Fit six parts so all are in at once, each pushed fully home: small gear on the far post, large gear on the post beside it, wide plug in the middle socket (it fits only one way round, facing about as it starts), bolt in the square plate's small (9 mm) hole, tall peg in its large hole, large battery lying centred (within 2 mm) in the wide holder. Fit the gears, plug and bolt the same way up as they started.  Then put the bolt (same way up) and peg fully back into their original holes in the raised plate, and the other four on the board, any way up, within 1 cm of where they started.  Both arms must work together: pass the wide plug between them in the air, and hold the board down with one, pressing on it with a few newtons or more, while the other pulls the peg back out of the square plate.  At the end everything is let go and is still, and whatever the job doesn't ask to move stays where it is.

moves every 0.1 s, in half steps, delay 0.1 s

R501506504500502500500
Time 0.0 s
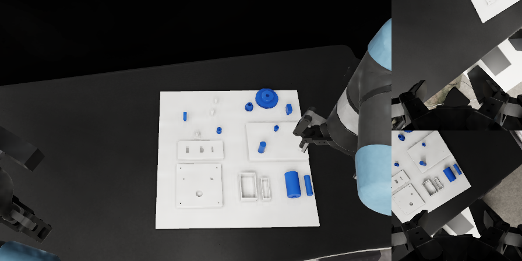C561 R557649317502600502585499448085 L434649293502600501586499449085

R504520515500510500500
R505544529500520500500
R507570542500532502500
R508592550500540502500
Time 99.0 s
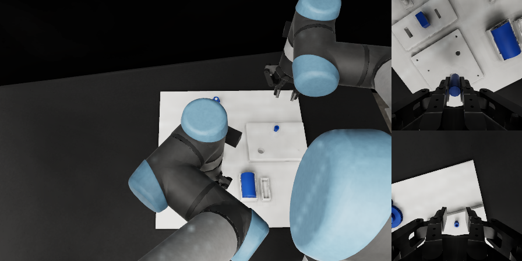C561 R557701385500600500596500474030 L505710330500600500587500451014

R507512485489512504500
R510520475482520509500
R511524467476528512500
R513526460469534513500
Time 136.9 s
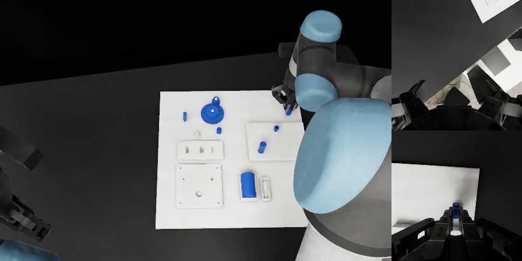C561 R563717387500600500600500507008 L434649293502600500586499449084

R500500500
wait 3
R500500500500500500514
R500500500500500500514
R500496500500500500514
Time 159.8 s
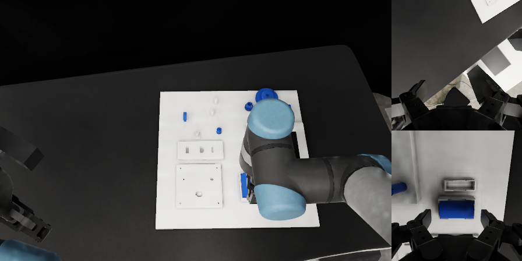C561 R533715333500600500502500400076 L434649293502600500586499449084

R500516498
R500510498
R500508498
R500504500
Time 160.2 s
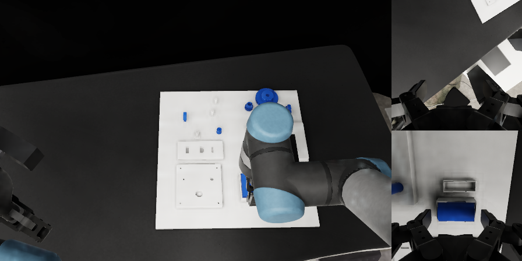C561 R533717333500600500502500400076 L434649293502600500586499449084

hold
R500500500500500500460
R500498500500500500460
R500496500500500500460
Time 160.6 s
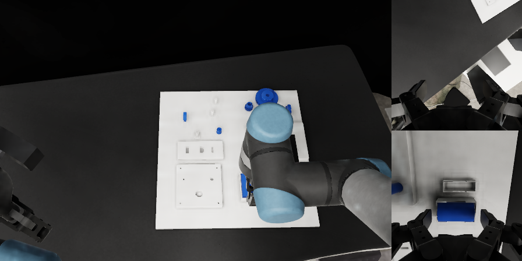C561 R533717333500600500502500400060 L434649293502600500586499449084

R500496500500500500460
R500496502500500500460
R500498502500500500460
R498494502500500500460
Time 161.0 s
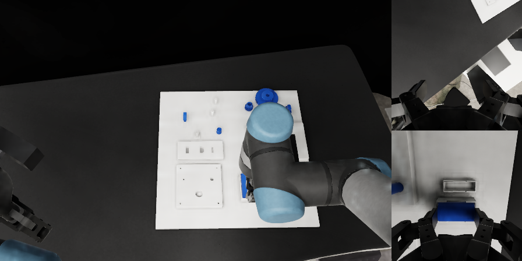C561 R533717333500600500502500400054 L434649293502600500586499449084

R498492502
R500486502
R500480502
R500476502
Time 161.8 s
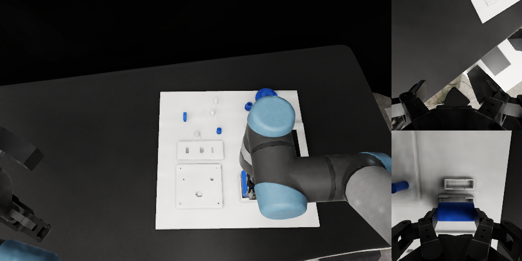C561 R533711333500600499502499400054 L434649293502600500586499449084

R515456505
R513466504
R506484503
R500496502
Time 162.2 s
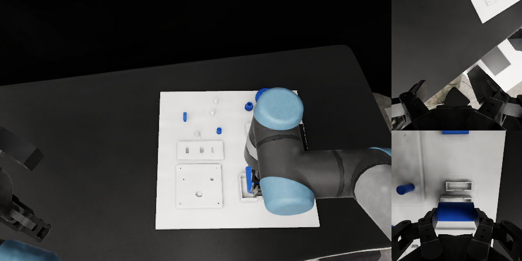C561 R534706333500600499502499400054 L434649293502600500586499449084

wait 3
R534506506
R604524509
R663538505
R649536496
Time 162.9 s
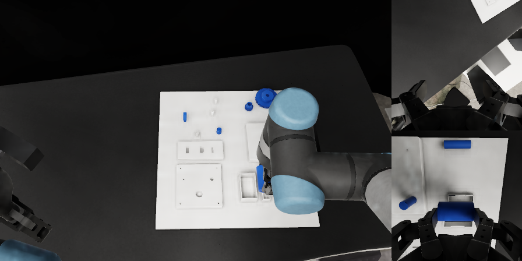C561 R550710334500600500502500400054 L434649293502600500586499449084

R578518495
R521506497
hold
hold
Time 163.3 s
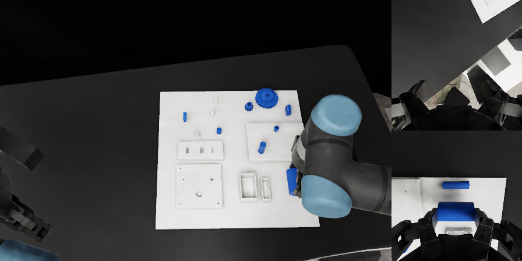C561 R560712333500600500502500400054 L434649293502600500586499449084

hold
R500508498
R500514498500498500490
R500522498
R500524498
R500518498
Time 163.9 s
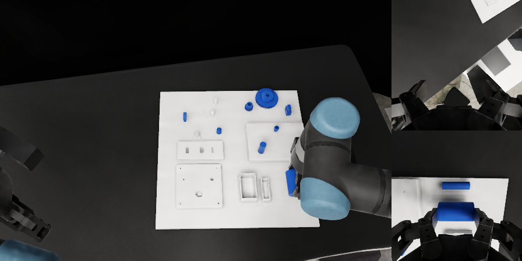C561 R560715333500600500503500400054 L434649293502600500586499449084

R500512498
R500508500
R500510498
R500508498
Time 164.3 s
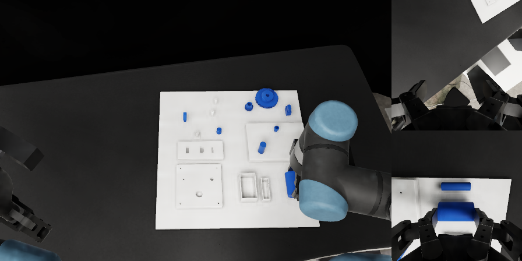C561 R560716333500600500503500400054 L434649293502600500586499449084

R500504498500500500514
R500502500500500500514
R500498500500500500514
R500494500498500500510
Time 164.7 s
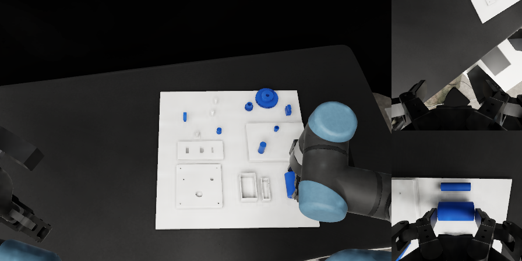C561 R560717333500600500503500400068 L434649293502600500586499449084

R500486500
R500480500
R499466494502500500516
R498458488502500500516
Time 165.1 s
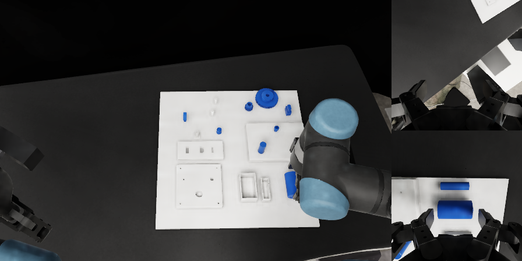C561 R559714333500600499503499400069 L434649293502600500586499449084

R500468490502500500516
R499486496
hold
hold
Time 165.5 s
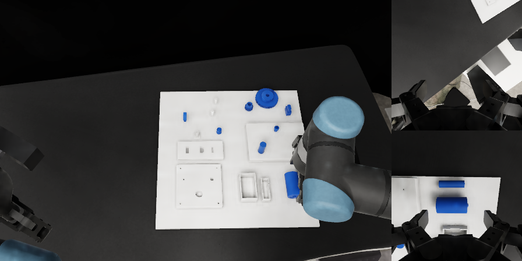C561 R559710331500600500503500400085 L434649293502600500586499449084

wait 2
R502494502500496500500
R501478504500488500500
R503454507500478498500
R503428509500466498500
R503408507500456498500
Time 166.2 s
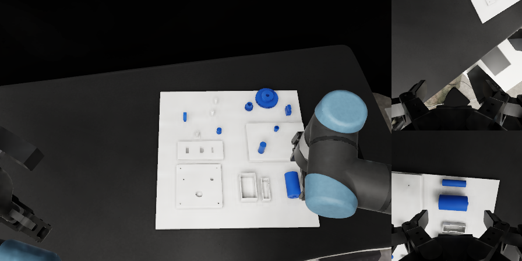C561 R560703332500600500515500401085 L434649293502600500586499449084

R502390500500448498500
R501376492502442498500
R499368482502440498500
R497366471500440498500
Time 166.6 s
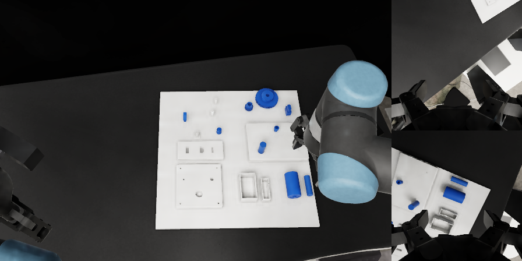C561 R560681331501600501549500413085 L434649293502600500586499449084

R494368461500442498500
R491376454500444498500
R490390450500450498500
R492410452500458498500
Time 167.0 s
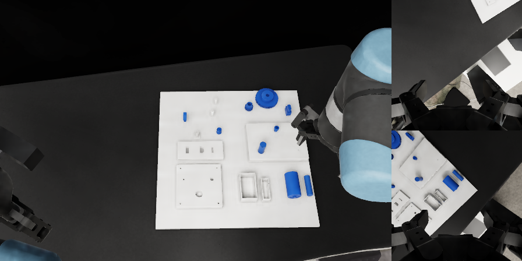C561 R558658323502600501576499435085 L434649293502600500586499449084

R492432460500468498500
R496458475500480498500
R498480489500490500500
R500494498
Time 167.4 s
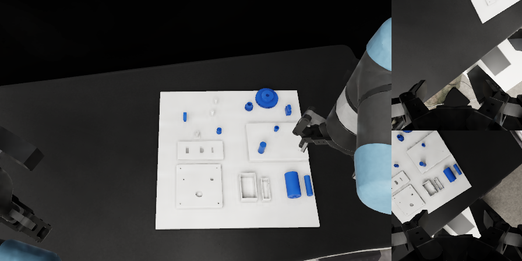C561 R557649317502600501585499448085 L434649293502600500586499449084

hold
hold
hold
hold
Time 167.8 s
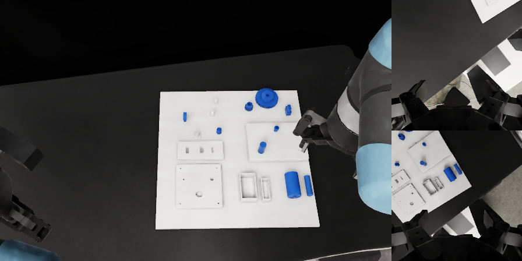C561 R557649317502600501585499448085 L434649293502600500586499449084

hold
hold
hold
hold
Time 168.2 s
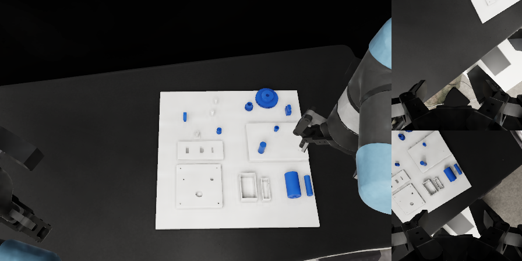C561 R557649317502600501585499448085 L434649293502600500586499449084

hold
hold
hold
hold
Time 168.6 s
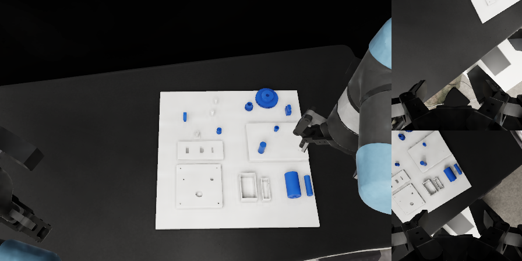C561 R557649317502600501586499448085 L434649293502600500586499449084

hold
hold
hold
hold
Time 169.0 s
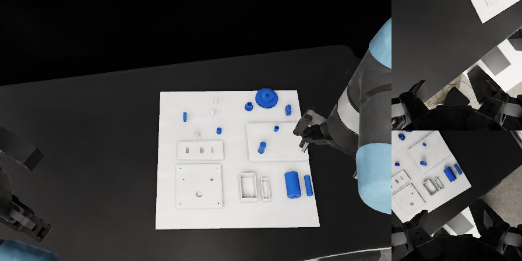C561 R557649317502600501586499448085 L434649293502600500586499449084

done
